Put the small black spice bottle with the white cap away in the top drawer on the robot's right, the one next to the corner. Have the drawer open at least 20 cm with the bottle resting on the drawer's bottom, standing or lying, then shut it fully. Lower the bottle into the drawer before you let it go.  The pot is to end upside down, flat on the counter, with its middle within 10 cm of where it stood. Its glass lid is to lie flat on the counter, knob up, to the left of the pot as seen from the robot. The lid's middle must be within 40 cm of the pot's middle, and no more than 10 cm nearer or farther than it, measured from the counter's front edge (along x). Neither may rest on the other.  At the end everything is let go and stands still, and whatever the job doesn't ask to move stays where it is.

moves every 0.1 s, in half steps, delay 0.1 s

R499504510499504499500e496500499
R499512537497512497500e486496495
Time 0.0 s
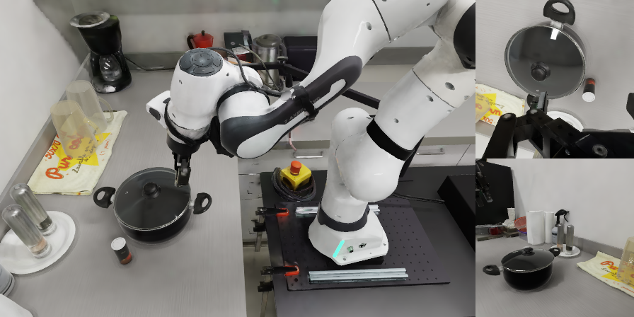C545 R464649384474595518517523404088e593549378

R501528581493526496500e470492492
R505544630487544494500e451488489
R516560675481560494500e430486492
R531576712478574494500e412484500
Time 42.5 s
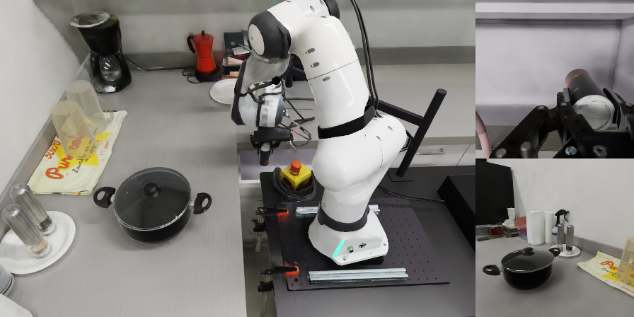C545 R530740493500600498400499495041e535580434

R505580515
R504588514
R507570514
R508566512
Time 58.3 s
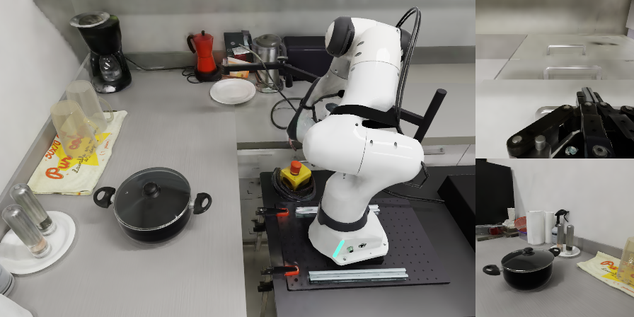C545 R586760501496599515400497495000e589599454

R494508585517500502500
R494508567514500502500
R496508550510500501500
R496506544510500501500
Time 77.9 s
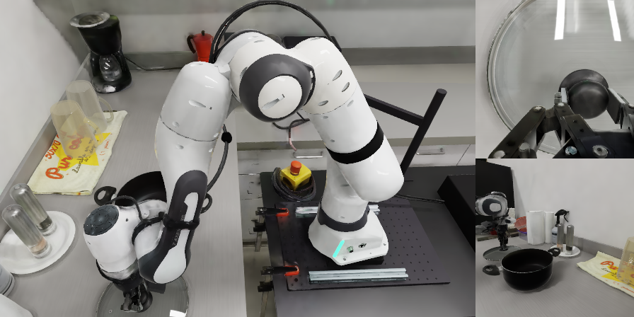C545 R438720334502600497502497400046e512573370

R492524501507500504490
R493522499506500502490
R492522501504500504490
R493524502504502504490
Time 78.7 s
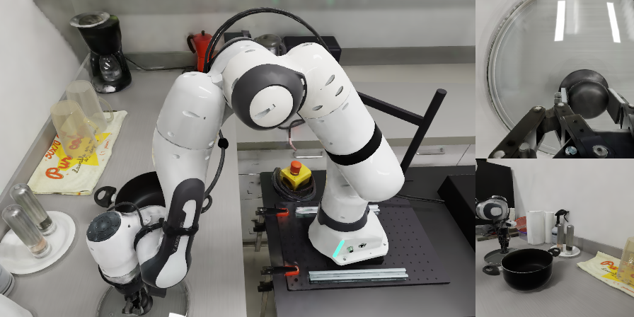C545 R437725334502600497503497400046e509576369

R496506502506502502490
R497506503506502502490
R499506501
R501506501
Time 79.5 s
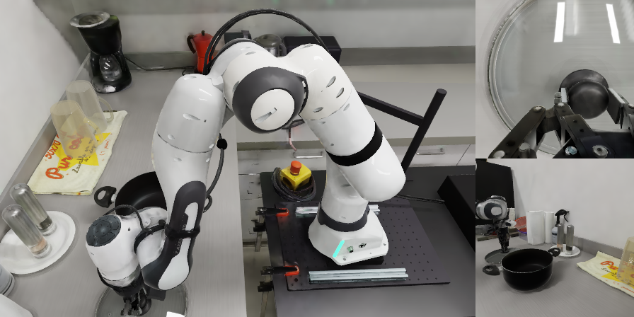C545 R436725334500600500502500400046e509576368

R504508504
R504508504
R504506504
R503506503
R503504503
R504504501
R504504501
R504504501501498499540
R504502501501498499540
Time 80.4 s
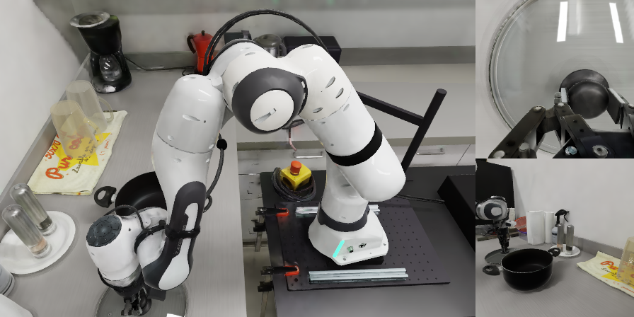C545 R436725334500600500502500400046e509577368

R504498501501498499540
R501488499499500499534
R500456494497500500525
R498430496499500501517
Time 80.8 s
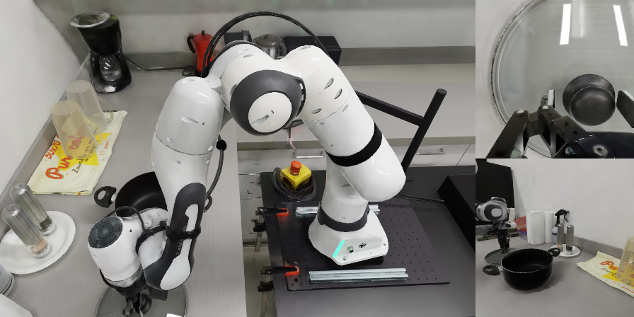C545 R437727335501600501502501400075e509577368

R503392500499500501508
R510362506
R524344516
R537336525
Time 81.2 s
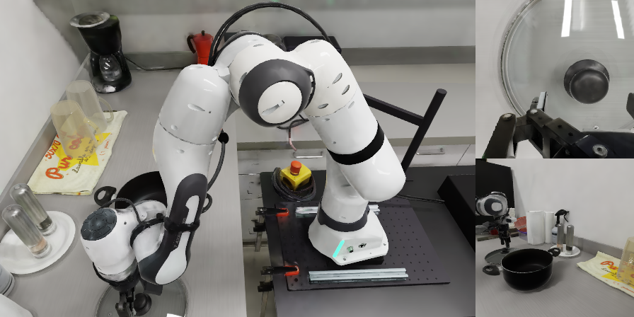C545 R435717336499600502502502400088e513572369

R540376522496498496500
R539418513494496495500
R533454502494496495500
R528476495494496495500
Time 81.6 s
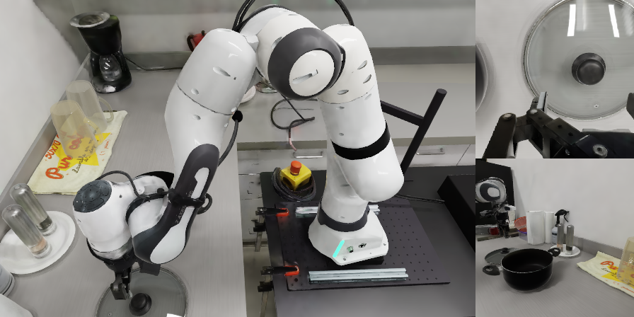C545 R436701340498600503500503400088e522563372

R522482493493496496500
R518482492493496496500
R514480493494496498500
R508480497
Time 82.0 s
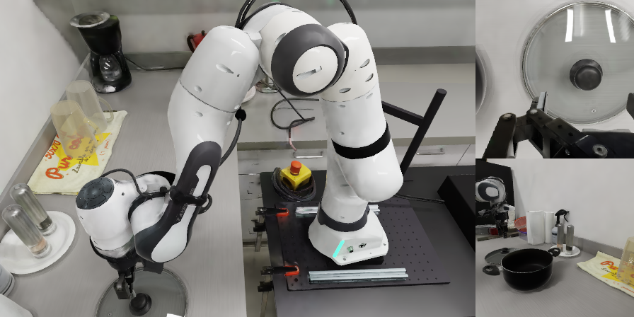C545 R439701339500600501501501400088e523562372

R506486500
R503494500
hold
R500504500
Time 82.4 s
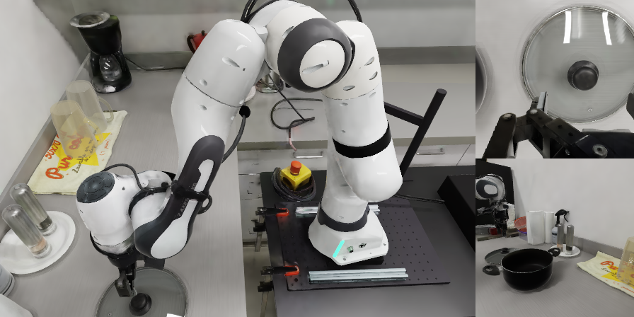C545 R440698339500600500503500400088e525561373

R497504500
R496504499
R496504499
R496504499
R496504499
R496504499
R496504499
R496504499
R496504499
R496502499
R496502499
R494500498
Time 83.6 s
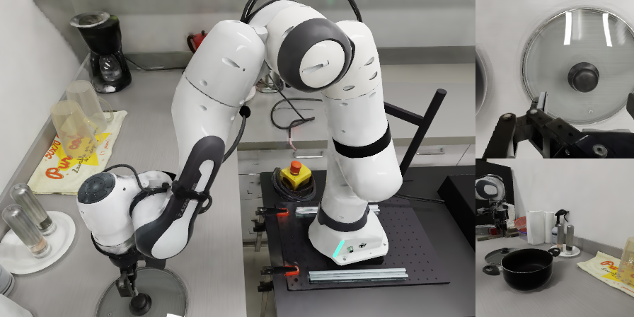C545 R440699339501600500503500400088e525561373

R494500498
R496500499
hold
hold
hold
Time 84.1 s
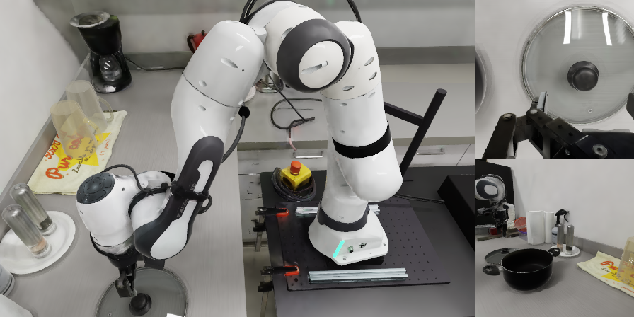C545 R440699339501600500503500400088e525561373

R503500524e506496505
R518498588503504500500e521484521
R546498674504506498500e548468542
R591494757504510496500e582450562
R586486707503508497500e580452549
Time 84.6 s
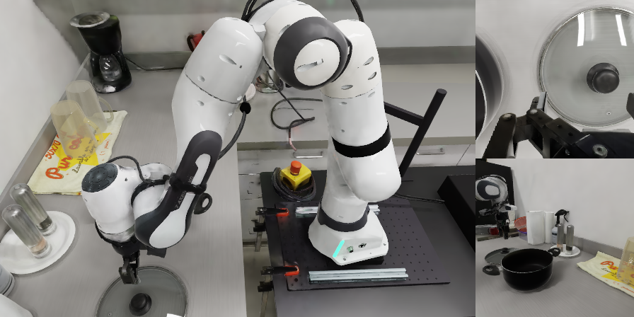C545 R441701353502600501500501400088e526560376

R628478717501508499500e605444547
R665476702499510499500e624442538
R639480642499506501500e608452523
R657480636499508501500e616456517
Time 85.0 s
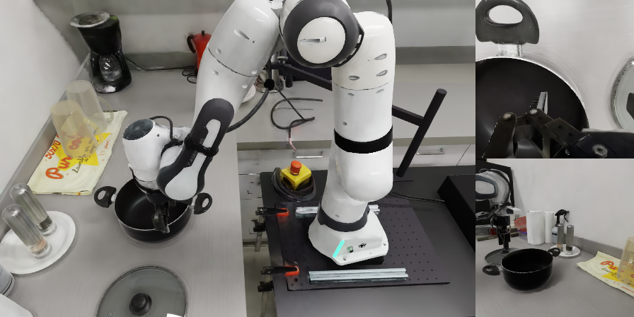C545 R456701388506600501494502400088e535555385

R652482605496508502500e611462507
R632486577496506502500e598468501
R590486543e575476494
R550486512
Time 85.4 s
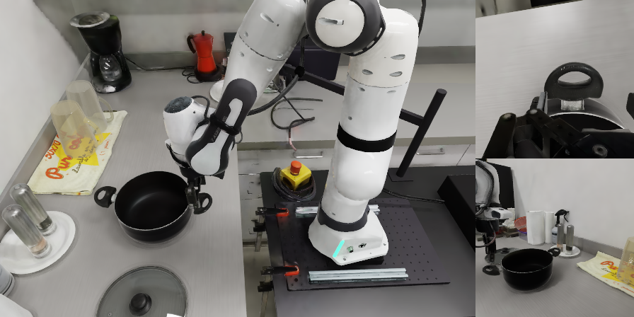C545 R475701406508600499489500401088e546551388

R525486493
R515488489
R511490491
R511492491
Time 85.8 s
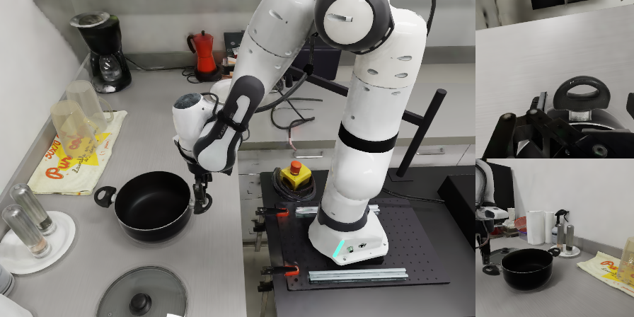C545 R478700408507600499489500401088e550549388

R509492492
R507492493
R504494496
hold
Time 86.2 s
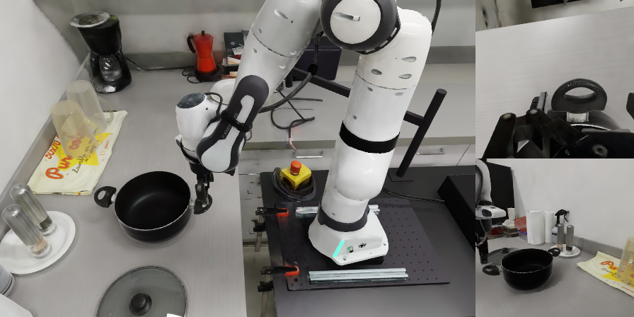C545 R479699407506600499489500401088e552549387

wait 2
R497504500
R499504501
R497504500
R497504500
R499504501
R497504500
R499504501
R497504500
R497502500
hold
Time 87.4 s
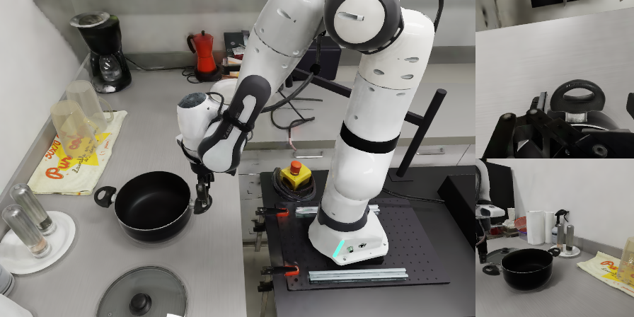C545 R480699406506600499489500401088e553549387

hold
R496500502
R496500502
hold
hold
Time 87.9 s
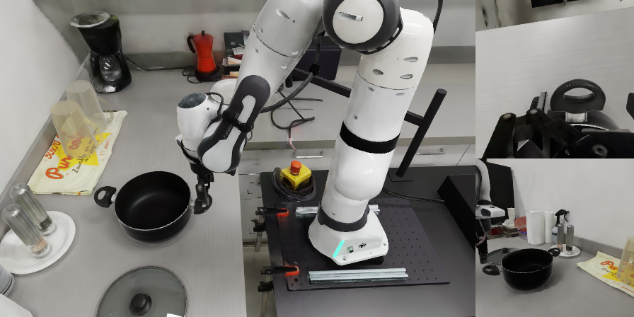C545 R480699407506600499489500401088e552549387

hold
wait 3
R508528499
R517556499500498500500
R521572500
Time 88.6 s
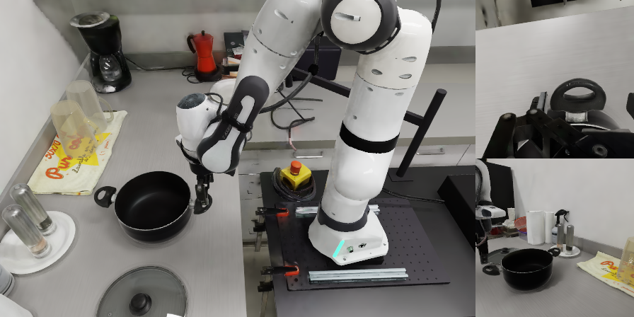C545 R479700407505600499489500401088e551549387

R516588500
R506590505
R499580510
R481556513
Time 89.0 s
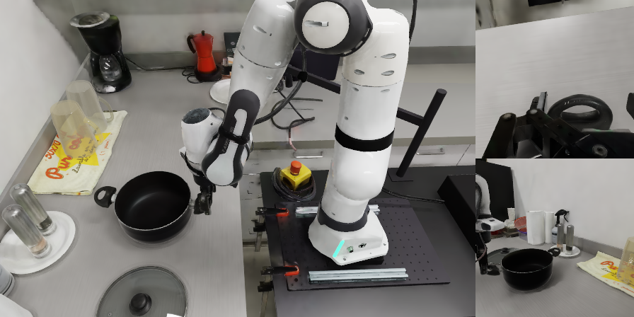C545 R481711405505600498490499401088e541553390

R467534513
R460516512
R469506510
R475504507
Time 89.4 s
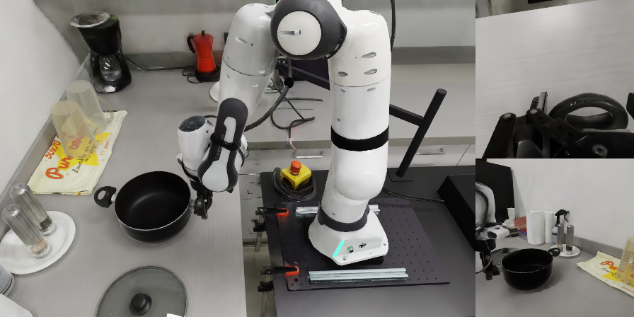C545 R477717406505600498490498400088e533557393

R482502505
R483502504
R483500504
R485500502
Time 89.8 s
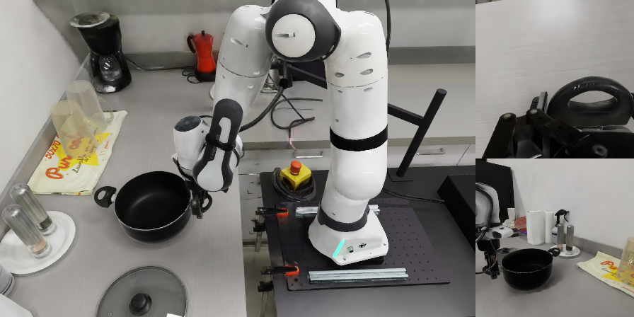C545 R473717407504600498491499400088e532558394

R485500502
R489500501
R496500499
hold
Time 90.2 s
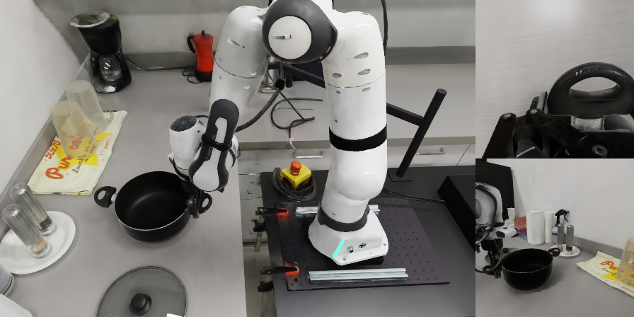C545 R470717408504600498491499400088e530559394

R506500500
R506498500
R506498500
R506498500
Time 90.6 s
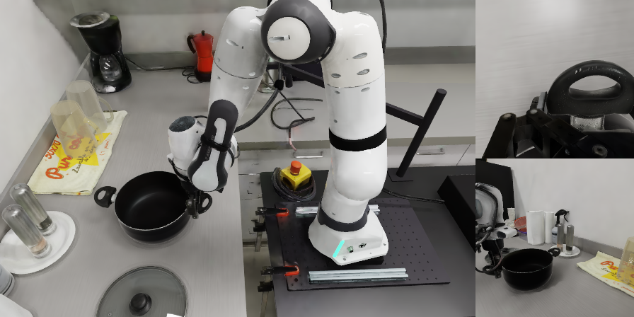C545 R470718408504600498491499400088e530559394

R503498500
hold
hold
hold
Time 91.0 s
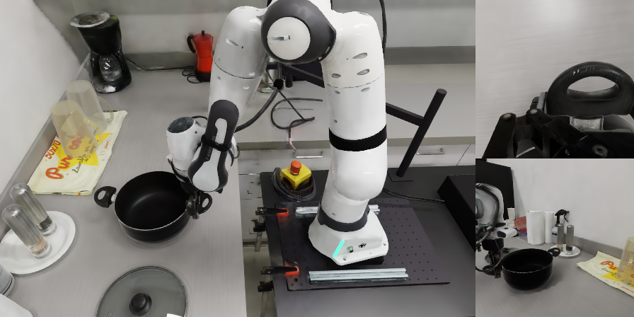C545 R470718407506600499490500400088e530559394

hold
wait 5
R501498501500498500460
R501498501500498500460
R501498501500498500460
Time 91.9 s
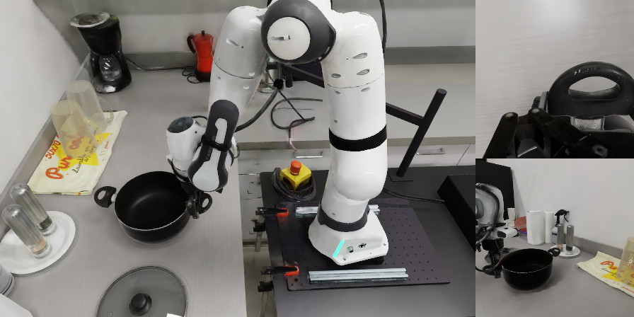C545 R471718408506600499490500400084e530559394

R500498500500498500460
R500498500500498500460
R500498500500498500460
hold
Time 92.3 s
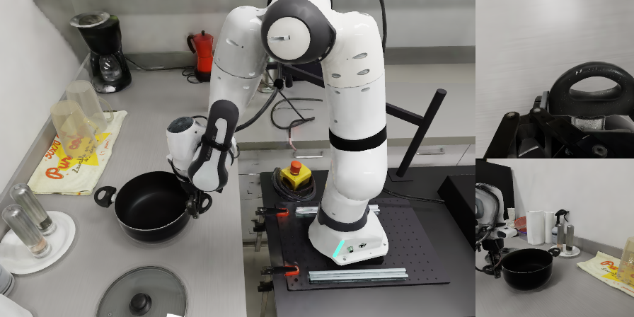C545 R471718408506600499490500400083e530559394

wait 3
R493466505501496511490
R485434511502492525490
R475402516502488537490
R471382517501488544490
R463376518500486548490
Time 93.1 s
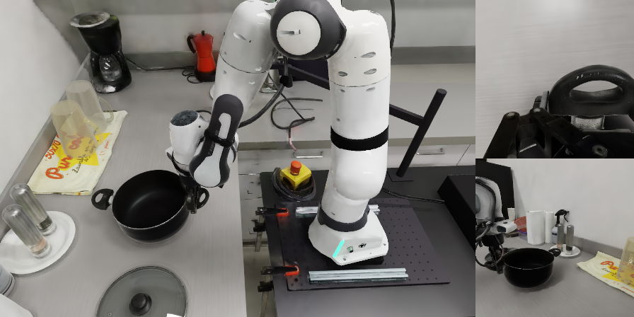C545 R467711409497600500495500400083e535556393

R456378520500482548490
R443386522502480549490
R435392525503480551490
R418396523503480548490
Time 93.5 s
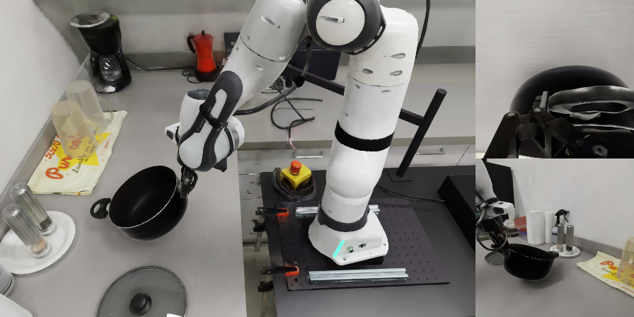C545 R459695410475597495505496400083e547551388

R398396522503478548490
R381396517501480544490
R373398511498484536490
R373398505497488524490
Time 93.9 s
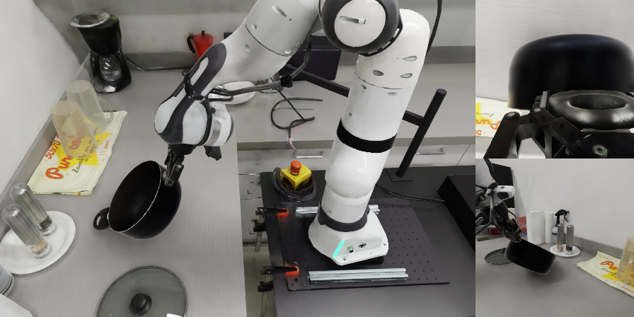C545 R446681411456589490519499402083e550549385

R372398499500492516490
R407426506499498510490
R440454511499504507490
R467478516499508504490
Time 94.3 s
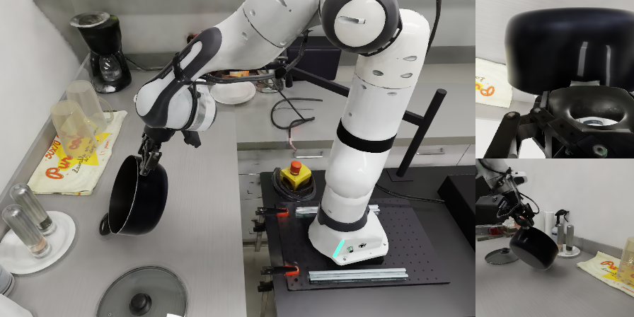C545 R432669408451586486528500404083e550549385

R478490518499510501490
R480490520499510501490
R480492520497510503490
R481492518499508504490
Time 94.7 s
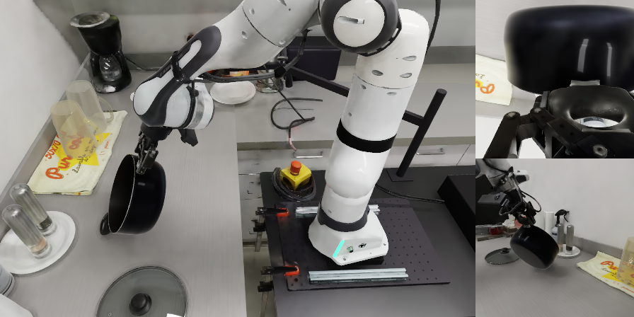C545 R430668408450586486527500404083e550549386

R487494515500506503490
R489494509
R493494502
R497496500
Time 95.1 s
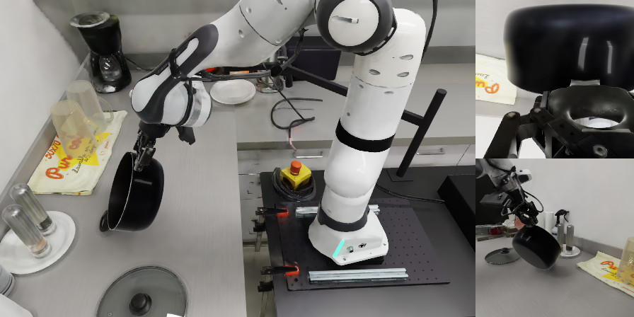C545 R428667411450585486524499403083e549550387

hold
hold
hold
hold
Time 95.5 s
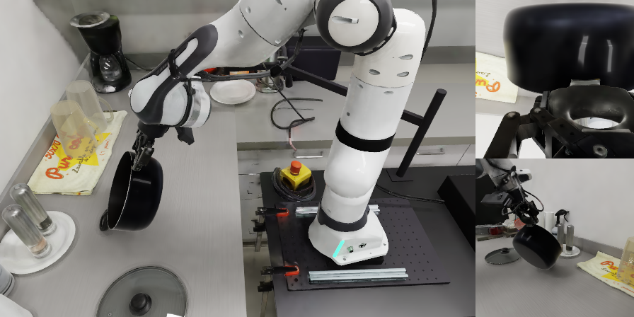C545 R428667410449585487524499403083e549550386

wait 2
R504500498
R504500498491514498490
R504500498483528495490
R504500498471548493490
R504502498463560491490
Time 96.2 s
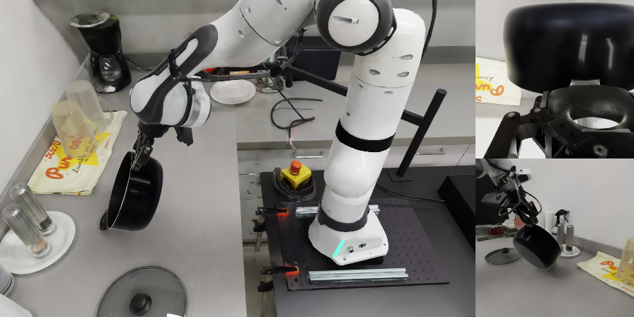C545 R428666411449585487515494401083e549550386

R504502498454574489490
R505502497447586488490
R504502496441596485490
R505504494437602484490
